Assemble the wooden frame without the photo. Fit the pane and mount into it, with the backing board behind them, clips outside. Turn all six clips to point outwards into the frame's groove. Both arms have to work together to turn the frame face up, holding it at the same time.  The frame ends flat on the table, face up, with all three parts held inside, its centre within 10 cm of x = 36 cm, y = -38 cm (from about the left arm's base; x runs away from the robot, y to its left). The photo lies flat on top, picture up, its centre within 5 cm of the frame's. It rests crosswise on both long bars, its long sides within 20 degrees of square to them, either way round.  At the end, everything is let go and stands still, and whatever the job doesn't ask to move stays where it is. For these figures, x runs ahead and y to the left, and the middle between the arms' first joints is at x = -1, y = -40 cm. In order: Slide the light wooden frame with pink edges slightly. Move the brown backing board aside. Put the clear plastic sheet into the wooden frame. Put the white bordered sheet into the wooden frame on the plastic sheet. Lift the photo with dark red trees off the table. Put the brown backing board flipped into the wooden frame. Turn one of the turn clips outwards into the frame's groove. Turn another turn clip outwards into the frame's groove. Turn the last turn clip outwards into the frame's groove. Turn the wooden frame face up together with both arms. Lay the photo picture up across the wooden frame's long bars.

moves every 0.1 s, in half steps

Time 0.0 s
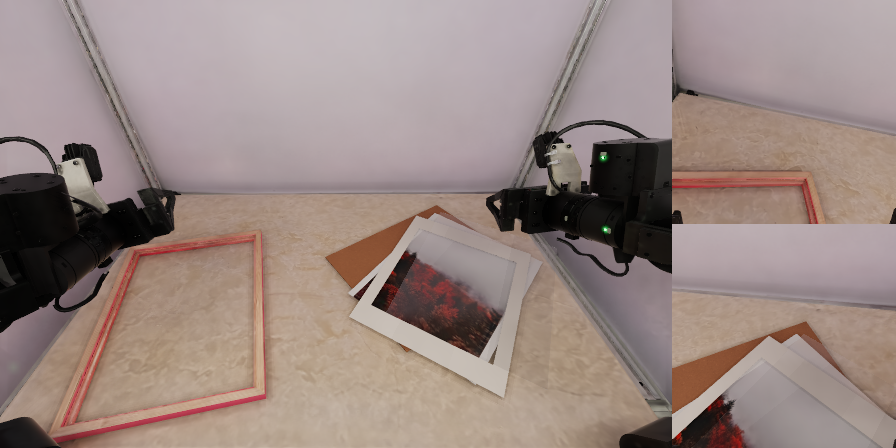C540 R580584361484543589599501517091 L423577353502522597597477504091

L524536503476500501492
L549570508449502502492
L569596511428502502487
L575604513418498503491
L567608503417494501486
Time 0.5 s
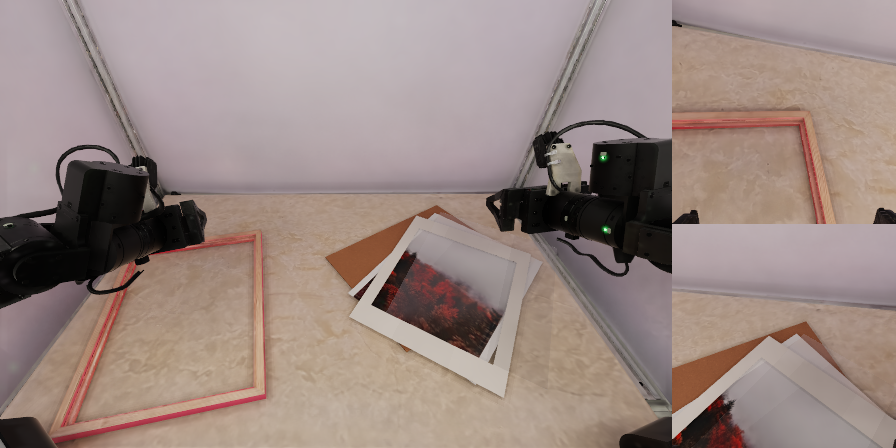C540 R580584361484543589599501517091 L434592356502554584598484508074

L566606492416494499491
L567600490418494498487
L570602490414496500492
L569604486414496500486
L570602483414498500491
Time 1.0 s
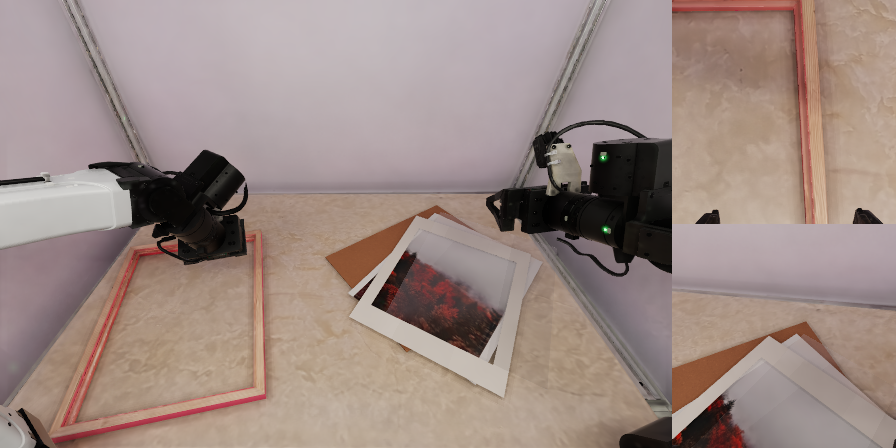C540 R580584361484543589599501517091 L449614358499589546599493515055

L559594478423498500488
L550584476430498501494
L532570474448496500500
L522556477463496499500
L509548479478496498500
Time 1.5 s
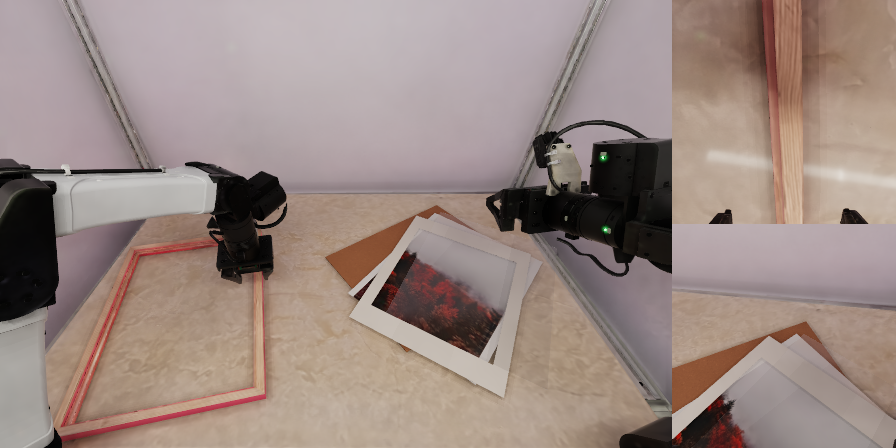C540 R580584361484543589599501517091 L457632356498599512599500516046

L505542488490496498500
L503526496495496498500
L498520496
L499510498
L497506499
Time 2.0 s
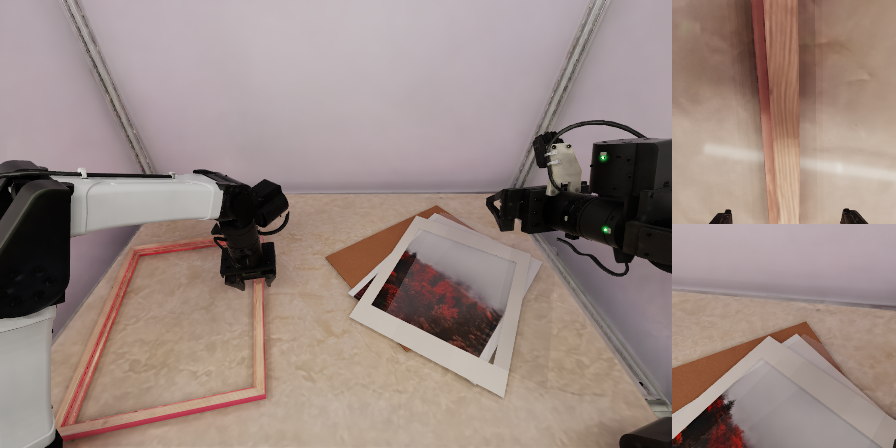C540 R580584361484543589599501517091 L458636356500600510599499516046

L496504497
L496504497
L495504496
L496504497
L496502497
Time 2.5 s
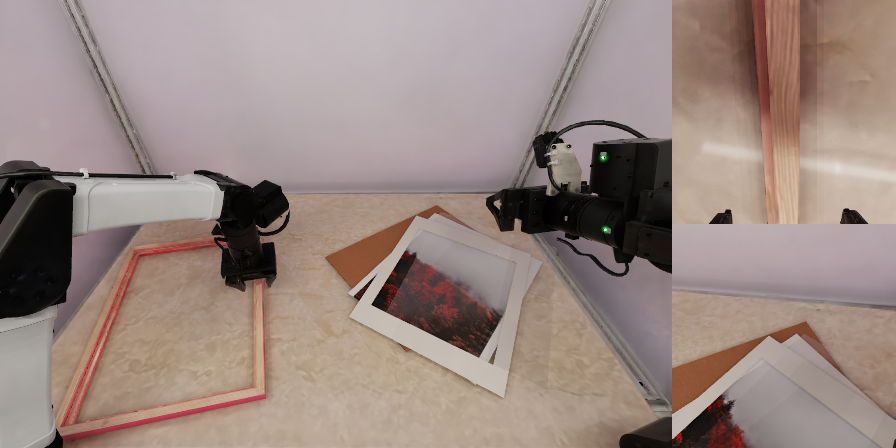C540 R580584361484543589599501517091 L458636356500600509598499517046

L496500497
L496500497
L496498497
hold
hold
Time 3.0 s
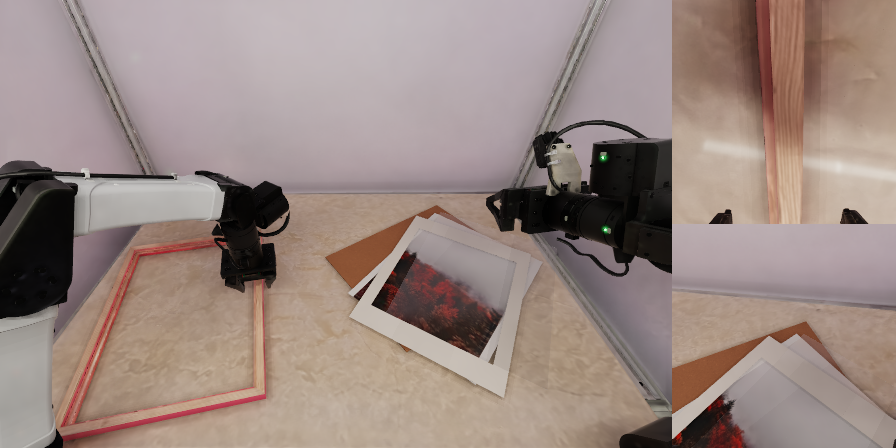C540 R580584361484543589599501517091 L458636355499600508598500518046

hold
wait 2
L501514502
L502530504
L504546503502502499495
L505556504502502499495
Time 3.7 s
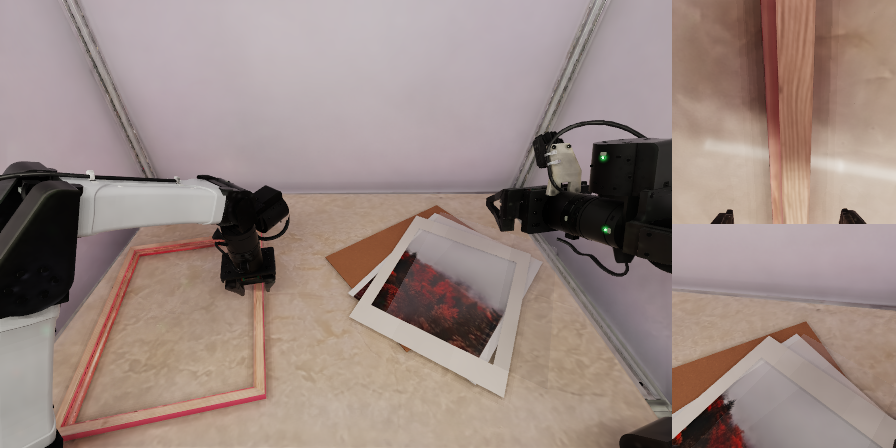C540 R580584361484543589599501517091 L457640354498600507598501518044

L508544507504502498460
L510526511505502497460
L511510512505502497473
L507506510505502497488
L507506510505502497487
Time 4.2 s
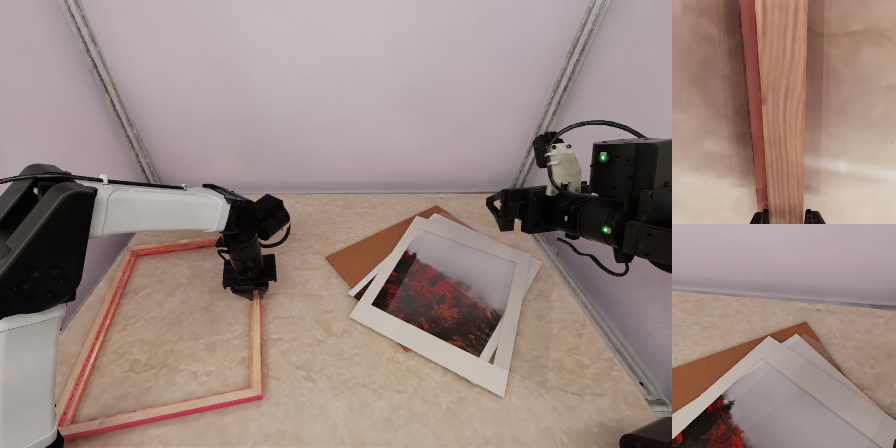C540 R580584361484543589599501517091 L457643354498600507598501518014

L507506510505502497487
L505500504506506499490
L501496497506510499490
L497496490506516499490
L493498483504520500490
L492498480504524500490
L493498479503524501490
L492498477503526501490
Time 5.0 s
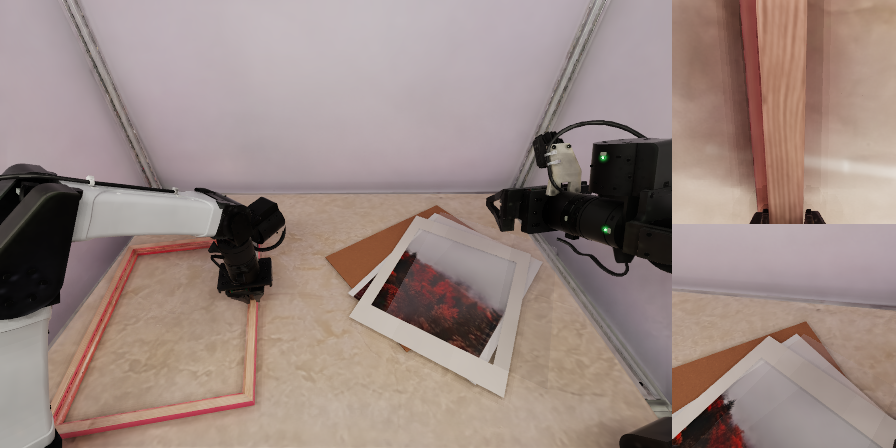C540 R580584361484543589599501517091 L456643352500600508599499514014

L492498477501526502490
L492498477501528502490
L496498480501524502490
L498498483501522502490
L501498488501518502490
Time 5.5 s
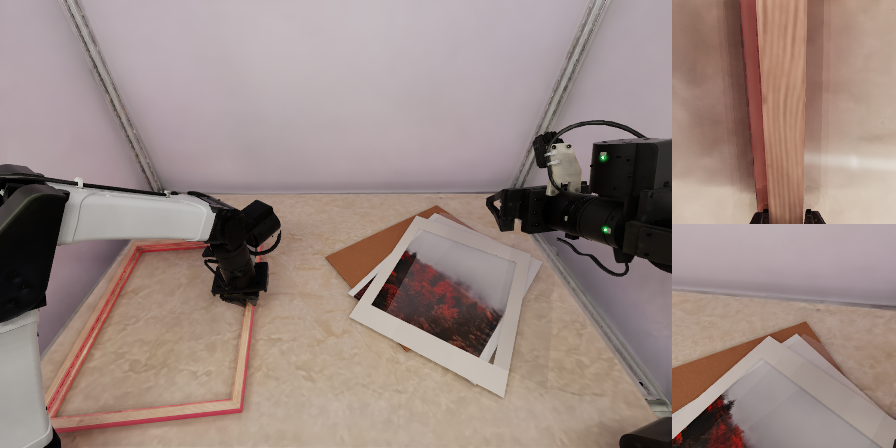C540 R580584361484543589599501517091 L455643350500600509600499508014

L502498490501516502490
L502498490501516502490
L502498490501516502490
L501498493501514502490
L500498496501510502490
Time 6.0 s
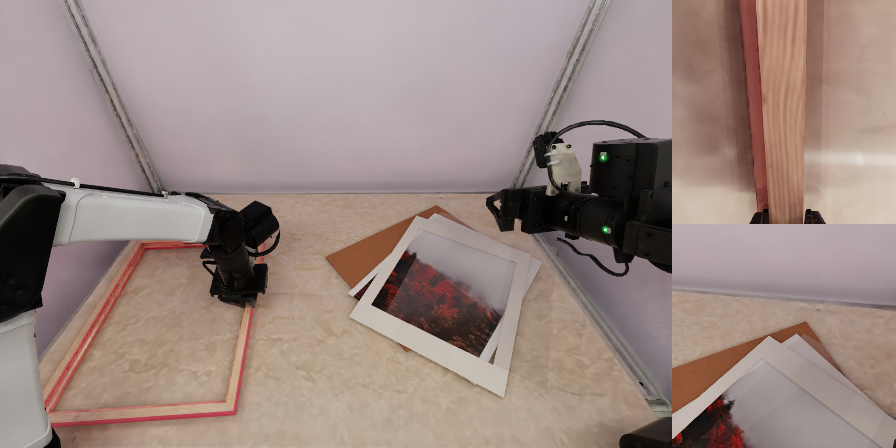C540 R580584361484543589599501517091 L454643349501600509600499504014

hold
hold
hold
hold
hold
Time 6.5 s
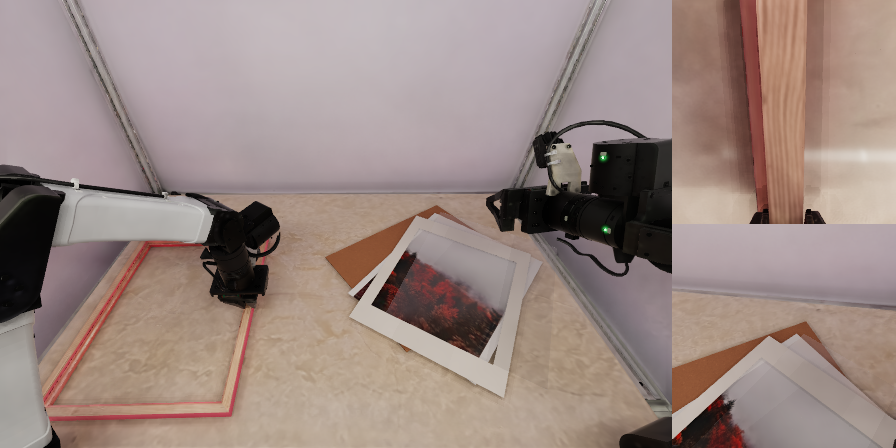C540 R580584361484543589599501517091 L455643349501600509600499500014

hold
hold
R520526512484504499487 L498498501500496500523
R539552522468508499487 L498498501500496500523
R555574532454512499478 L498496501500496500522
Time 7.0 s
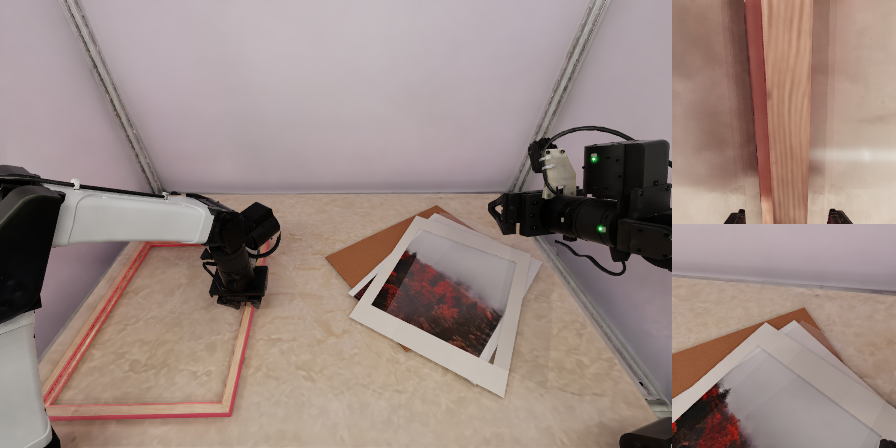C540 R582590363486551585599501515077 L454643348500600508600500500035

R567574537450514499486 L502494504
R565566533451514501477 L506466508502496495500
R562564531449512502486 L510440511503496492500
R562568528449512502478 L539432527506488472500
R564570527446510501486 L571430549510482450500
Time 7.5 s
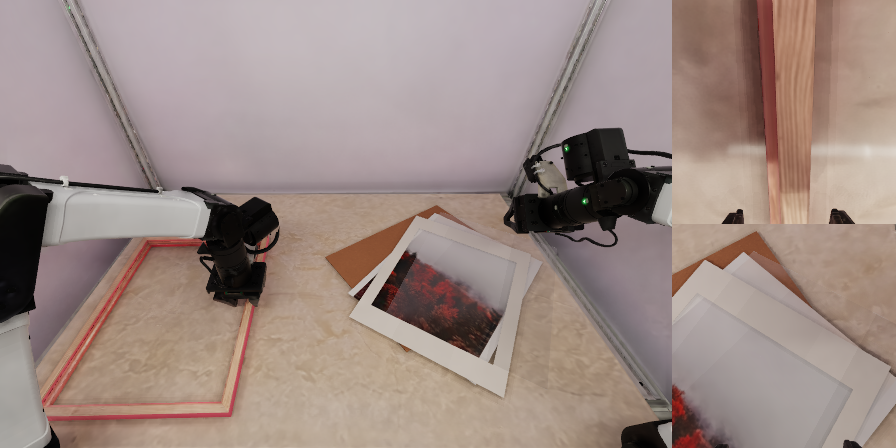C540 R594605370495576565600503503043 L455639348501600508600499501036

R567574524446510501477 L601446562512474428500
R566572522445510499486 L618460573510470416500
R564572518446510501478 L629464586511466406500
R563572517446510501486 L634464587513466400500
R557568510453510500479 L635468585512468399500
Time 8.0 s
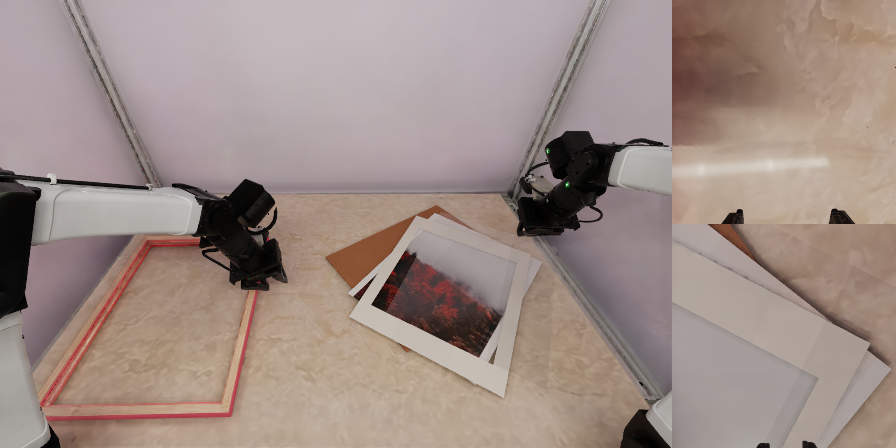C540 R606621377500593537600503494009 L471635357538591517590459516036

R552566504457510500488 L636466586512468399500
R541560496466506500500 L633464590513470400500
R534554496472506499500 L628468588512472403500
R527550495481504499500 L610478575511478417500
R522546495488502499500 L597480564511484426500
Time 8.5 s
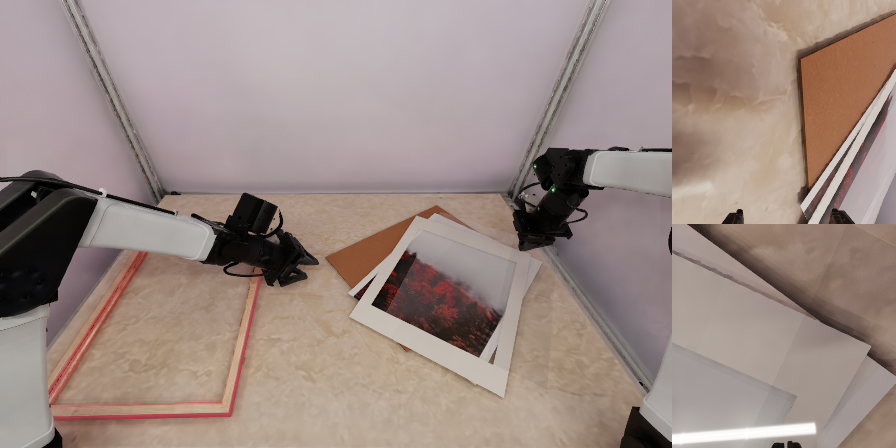C540 R610634378500598519599502490000 L488636369569565532559424529036

R519546497495502498500 L576486550511490444500
R519548497 L563496537511496456500
R518540495 L545510526511500469500
R517528498 L535520520508502477500
R516514501 L527514513509504482500
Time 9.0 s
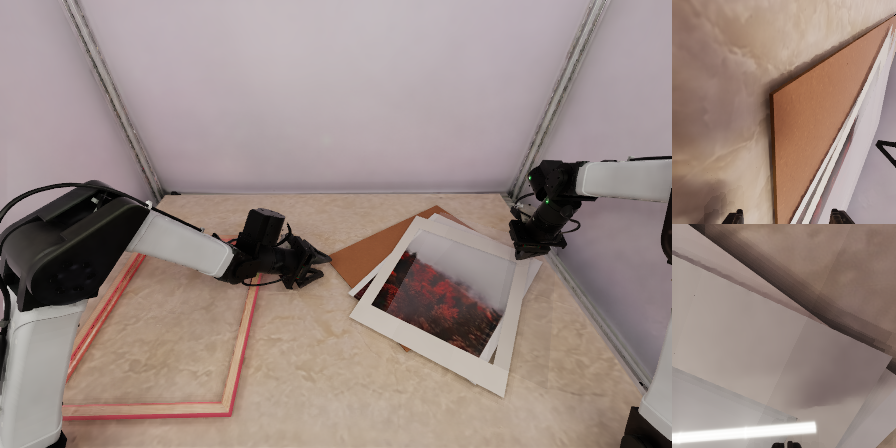C540 R611640378500598519599502490000 L495641374576553538545416530036

R518506500 L522502511507504483500
R517506498 L519488510508506485500
R517508493 L518484509506506486500
R515508494 L516488505505506488500
R511506494 L514490506505506488500
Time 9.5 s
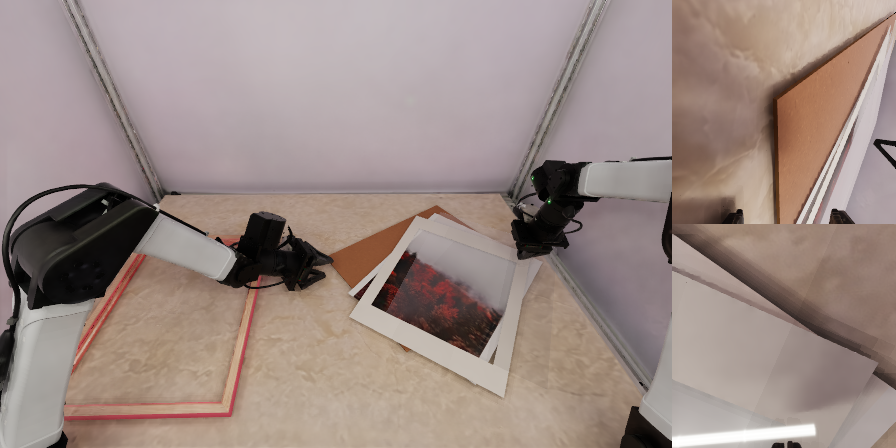C540 R613640378500598519599502489000 L496641374577551538543414529036

R504504495 L513490507505504488500
L511490508504504491500
L510488506503502494500
L507488505
L506488506
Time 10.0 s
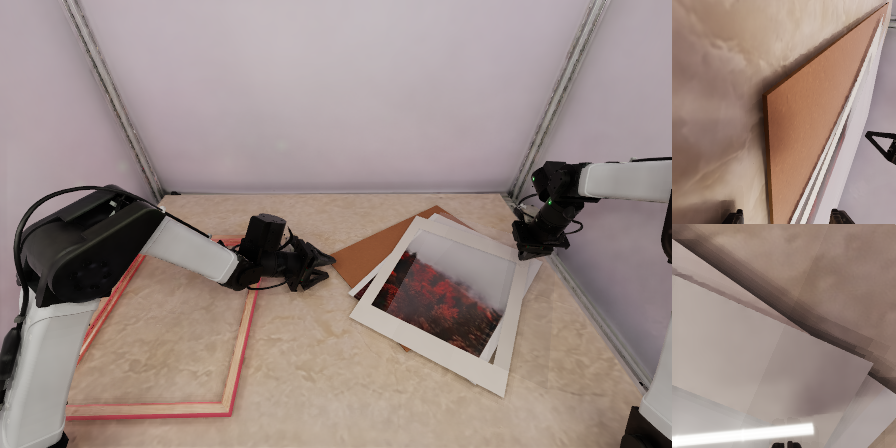C540 R613641378501598519599501489000 L498641374580548536540412527036

L503492505
L501492506
L500494504
L500496504
hold
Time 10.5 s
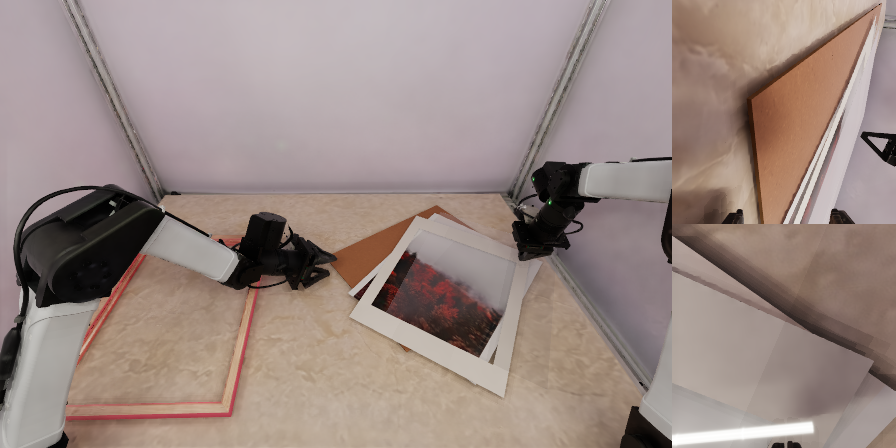C540 R613641378501598518599501489000 L499640375580547537539412526036

hold
hold
L497502499
L497502499
L497504499
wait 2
R499504503 L497508499
R501508502 L496512502
R502514504 L496518502
R502518504 L496524502
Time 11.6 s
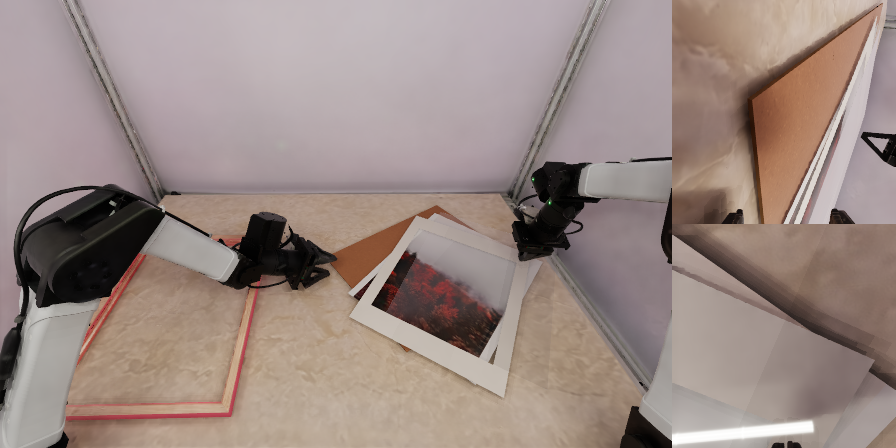C540 R613641378501598518599501489000 L498640375580547537540412526036

R502522504 L495528503
R503524505 L494528506
R504522507 L497518506
R505522509 L496520505
R504522503 L495520503
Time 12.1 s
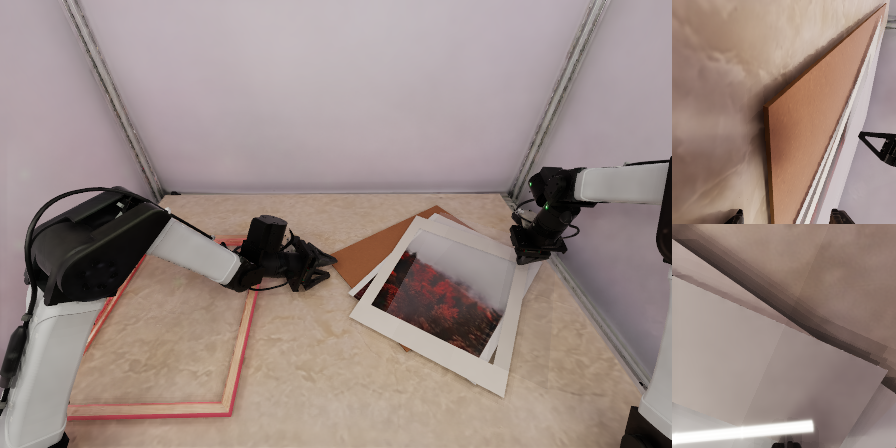C540 R613644378501599517599501489000 L499642375581546537539412526036

R504524498 L494520501
R503530492 L494522501
R501532488 L494522501
R501530488 L494522501
R501530488 L493522499495498503500
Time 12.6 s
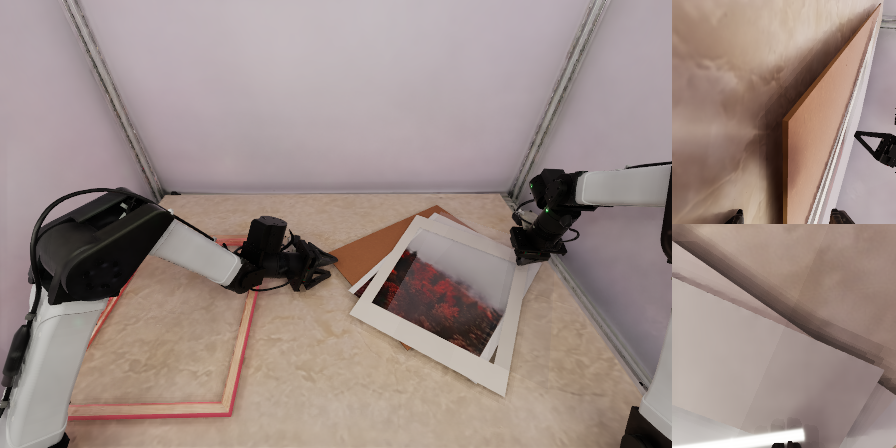C540 R613644378501598520599501489000 L499642375581544538538411524036

R501530488 L498526501494498506500
R501530488 L504528500494498506500
R501530488 L511528503494498506500
R501530488 L514528501492498506500
R501530488 L518528500490498507500
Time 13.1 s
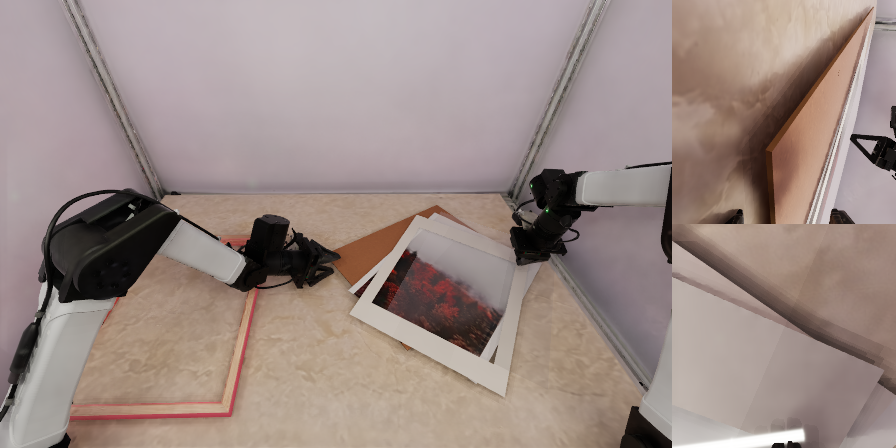C540 R613645378501598520599501489000 L501642378582543538537410522036

R501530488 L519528497490498507500
R501530488 L519528497489498508500
R501530488 L521528493489498508500
R501530488 L526524493489498508500
R501530488 L526520493489498508500
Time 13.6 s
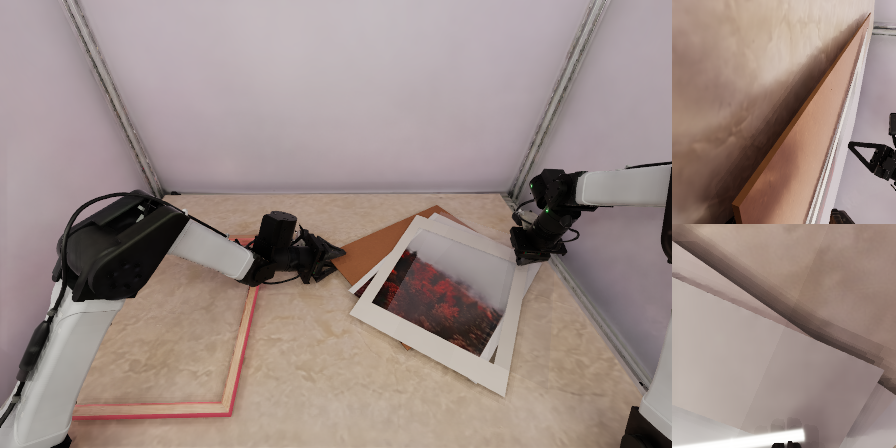C540 R613645378501598520599501489000 L505642382582543539536410522036

R502514490 L519520490489500508500
R501496493 L510520485490500507500
R501496493 L505520484490500507500
R503484496 L502518483491500505487
R503472501 L501516481491500505487
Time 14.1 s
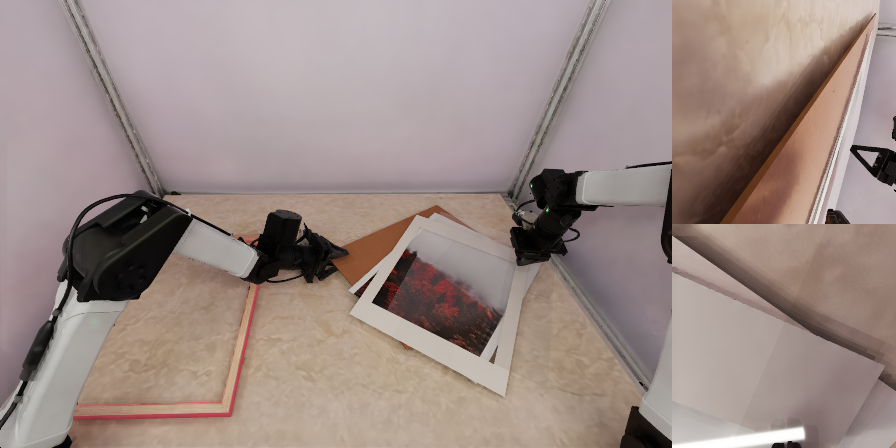C540 R613644377501598518599501489000 L506643382581545539538411524028

R504464503 L501512481491500505490
R505468509 L502504483495500503500
R504468507 L502504483495500503486
R504470507 L502502483495500503487
R504466512 L502498483496502502491
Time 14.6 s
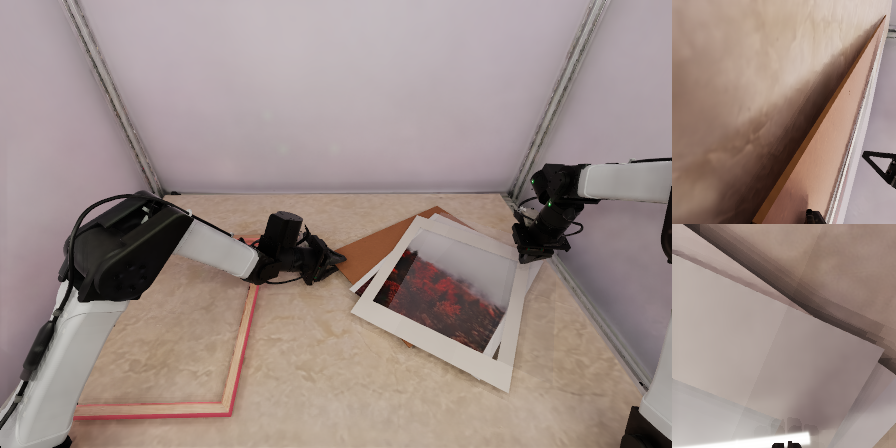C540 R613641376501599516599501489000 L506644381580547539539412526014

R505462513 L502494483
R505462513 L501494484
R504464512 L500494487
R503470510 L498494488496502500486
R503474510 L498492488
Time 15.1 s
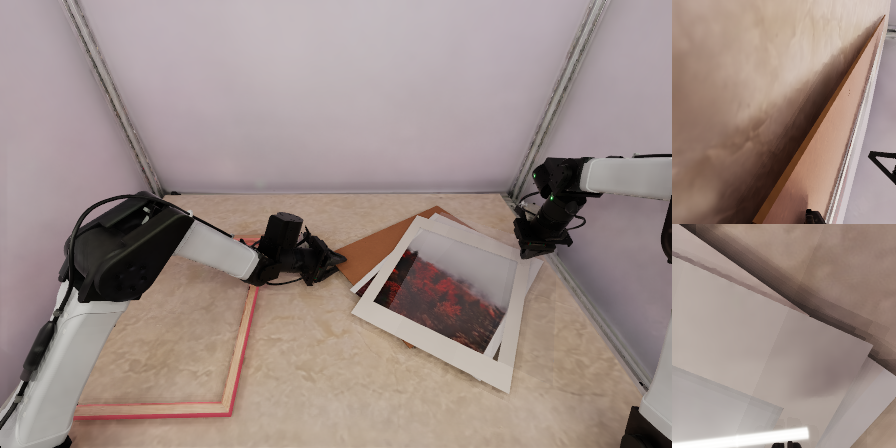C540 R613638377501599516599501489000 L506644381580546539539411525014

R505478509 L498494488
R504478512 L499494489
R504478512506500499500 L500496491
R505476513506500499500 L500502491
R504480512506500499500 L498506492
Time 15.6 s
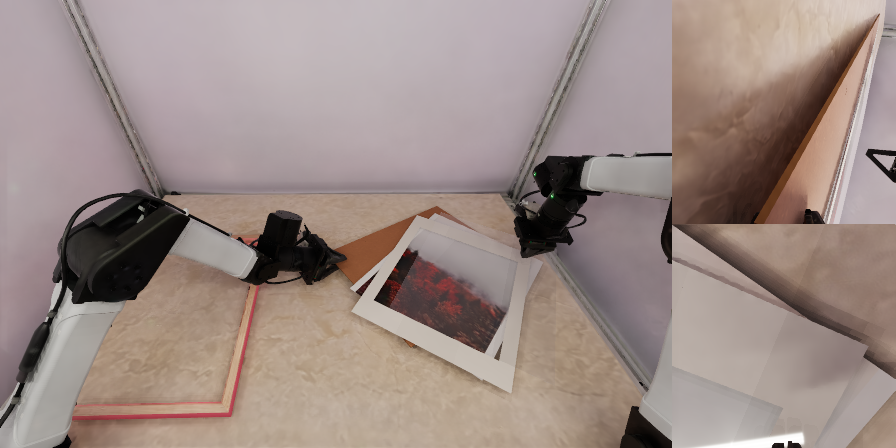C540 R613637378501599516599501489000 L506643381580546539539411525013

R504484507 L499508494
R503490501 L499508494
R503492501 L499508494
R503492501 L499508494
R503492501 L500508496
R501492502 L500506496
R500492500 L500506496
R500494500 L500506496
R500494500 L500506496
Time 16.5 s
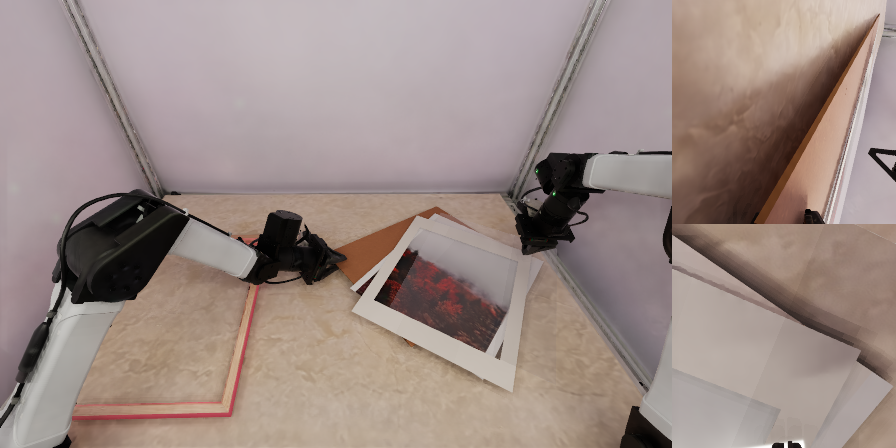C540 R614636378501598518599501489000 L506642380580546539539411526013

L500506496
L500506496
R499504498 L500506496
R499504498 L500506496
R499504498 L500506496
R499504498 L498506496
R499504498 L498506496
R499504498 L498506496
R499504498 L499506498
R499504498 L499506498
R499504498 L499506498
L499506498
R499482498502500499500 L499506498497500499490
R499460498504500500500 L499506498495500498490
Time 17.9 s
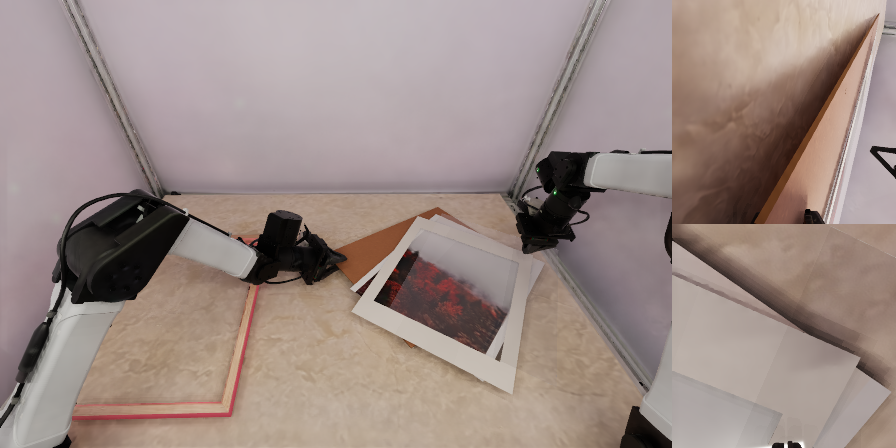C540 R614635378501598518599501489000 L506642380580546538539411526013

R496440497506500499500 L499506498492500497490
R497422499511500499500 L499506498488500495490
R497412504512500498500 L485504497488494495490
R496410505512500498500 L469504494491490496490
R496434505509500500500 L455504492491484496490
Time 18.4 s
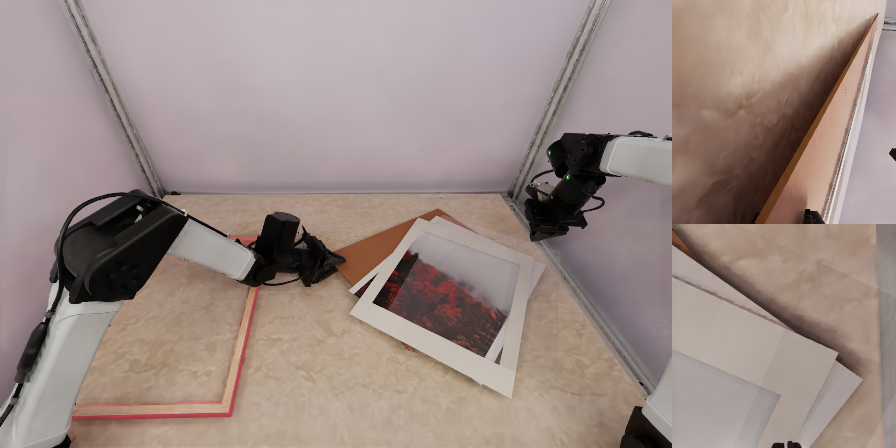C540 R614623378502597523599501489000 L505643378581545537538411526013

R496460502 L447502494489480497490
R496482500 L443500503490476498490
R495490503 L437500513492472497490
R496490505 L435502518492468497490
R497490506 L436502525493466499490
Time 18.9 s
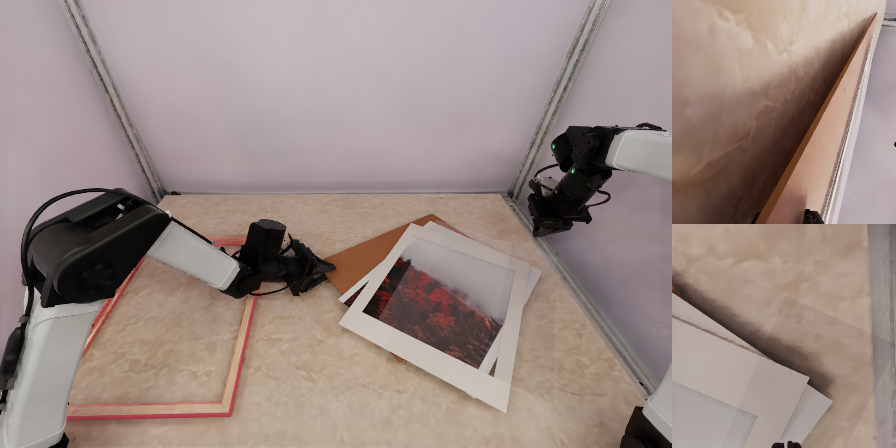C540 R614621377502597524599501489000 L499642372581545537536411527013

R497490506 L440502532493466499490
R497492506 L450502538493466499490
R497496504 L450502542493466499490
L450502542493464499490
L445502542494464501490
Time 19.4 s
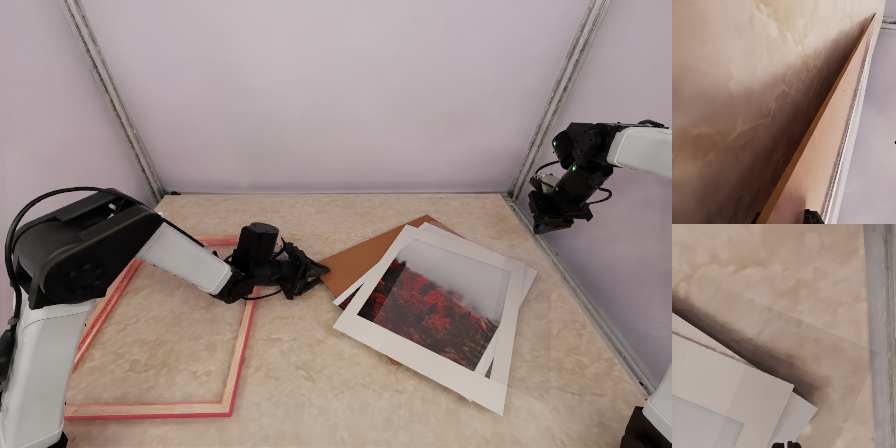C540 R614619378502597525599501489000 L496642370581544538535411528013

L442502544494462501490
L443502546494462501490
L446502549494462501490
L451504548494462501490
L455504551494464501490
